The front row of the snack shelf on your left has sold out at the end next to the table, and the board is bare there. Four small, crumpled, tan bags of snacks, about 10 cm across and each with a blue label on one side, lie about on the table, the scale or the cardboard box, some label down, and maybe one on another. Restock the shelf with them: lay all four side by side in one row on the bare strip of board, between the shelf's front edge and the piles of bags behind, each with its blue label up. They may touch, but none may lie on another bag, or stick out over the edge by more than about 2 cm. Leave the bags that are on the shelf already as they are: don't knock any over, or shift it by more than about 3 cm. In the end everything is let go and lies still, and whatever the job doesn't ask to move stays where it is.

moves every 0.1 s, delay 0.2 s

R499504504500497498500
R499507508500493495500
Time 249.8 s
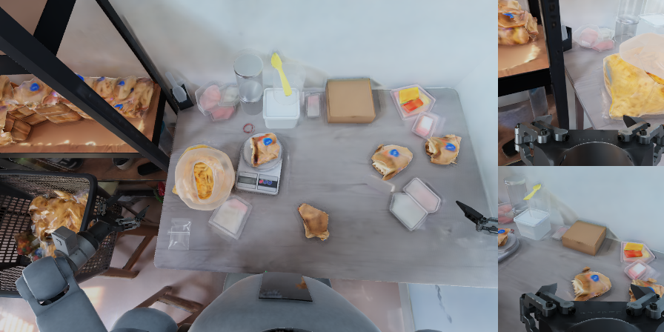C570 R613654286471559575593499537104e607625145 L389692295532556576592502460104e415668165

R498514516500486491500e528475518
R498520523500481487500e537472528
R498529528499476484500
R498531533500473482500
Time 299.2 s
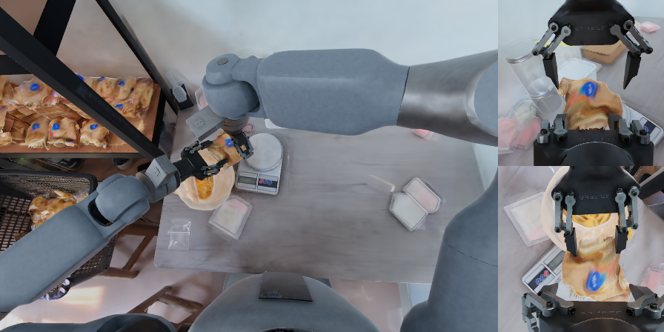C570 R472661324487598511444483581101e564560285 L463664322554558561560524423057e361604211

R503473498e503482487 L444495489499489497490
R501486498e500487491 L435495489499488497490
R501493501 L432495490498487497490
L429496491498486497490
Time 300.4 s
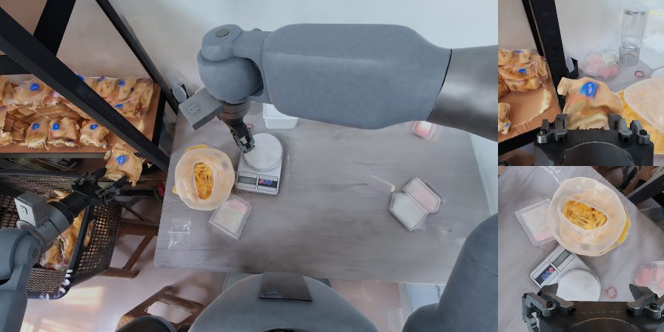C570 R473647322486598511444483581101e565551279 L387661308526559577592510461057e377606162

L451511538500489497490
L460514548501491496490
L463516552502491496490
L475519549502492497490
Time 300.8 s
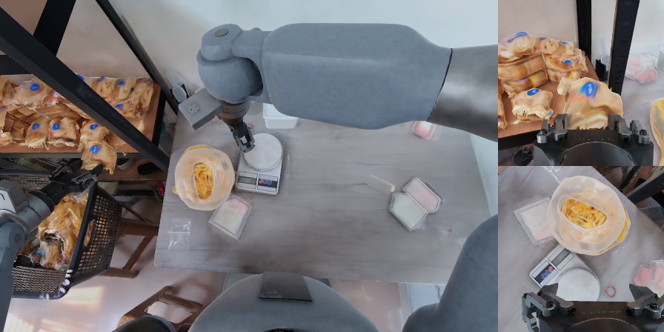C570 R473647323486598511444483581101e565551279 L367664320516558580597505476057e371606172

L486522542501494498490
L504525533500497499490
L515527527
L520527520
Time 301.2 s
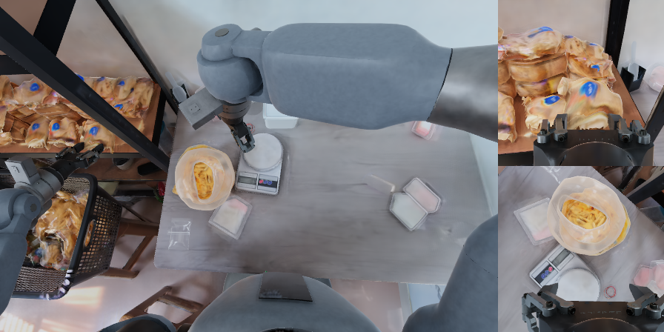C570 R473647323486598511444483581101e565550279 L359673339511555583599502486057e364607190

Re498495497 L518526516
Re498495497 L511524511
L507522508
L502516505
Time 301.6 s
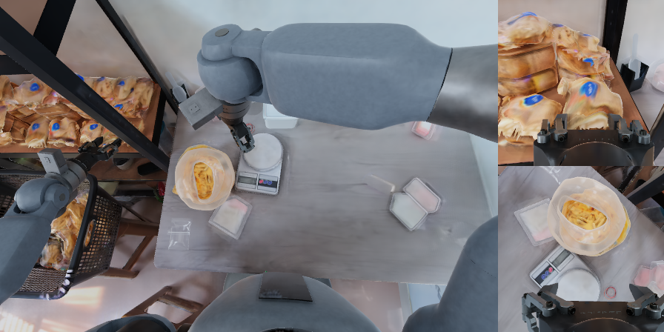C570 R473647322486598511444483581101e565550278 L366683347510555583599501486057e361605201

L500513503
L499507502500500499518
L499504502500500499518
L499501502500500500515
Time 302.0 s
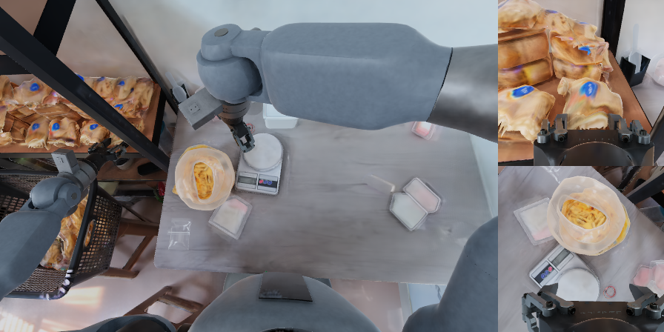C570 R473647323486598512444483581101e565549278 L367690349511556582599501486058e361605206

L501501501500500500505
hold
hold
hold
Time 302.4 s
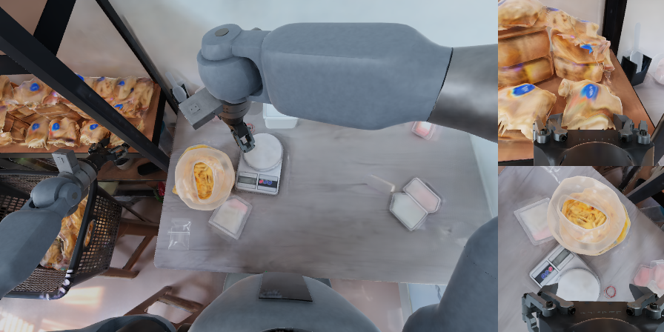C570 R473647323486598511444483581101e565549278 L367690349511555583599501487074e361605207

hold
L500496496
L499493491
L497484483
L498477478
L497469470
L498464465
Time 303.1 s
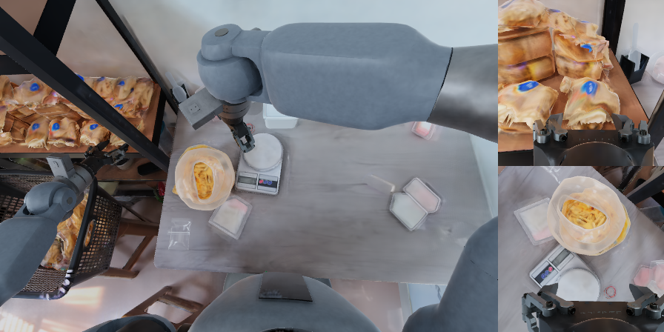C570 R473647323486598511444483581101e564549278 L366687344510556582599501487074e362605200

L497459462501500500530
L498458461501500500530
L499463466501500500521
L500469472501501500506
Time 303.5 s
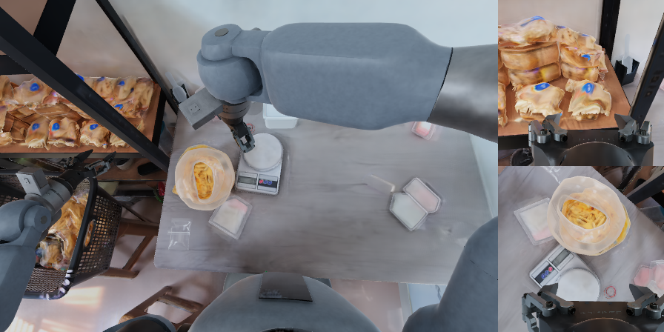C570 R473647323486598511444483581101e564549278 L364673328510556582599501487090e367607180

L500480482
L499489490
L501496496
L500498499e500495499
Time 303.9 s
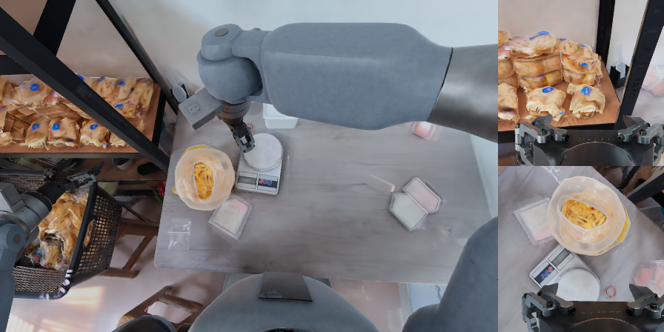C570 R473647323486598511444483581101e564549278 L363663319511555583599501487103e373607169

Le500495500
hold
L500498500
L500498500
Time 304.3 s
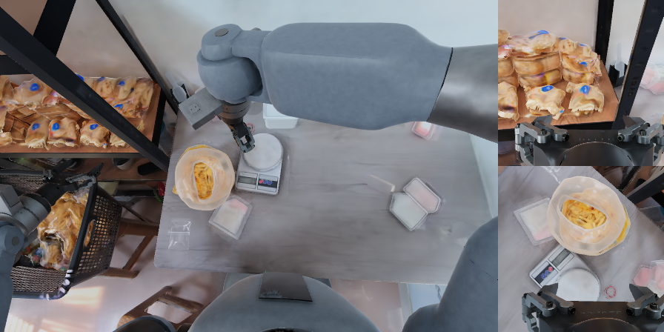C570 R473647323486598511444483581101e564549278 L363663318511556582599501487103e373606168

hold
hold
hold
hold
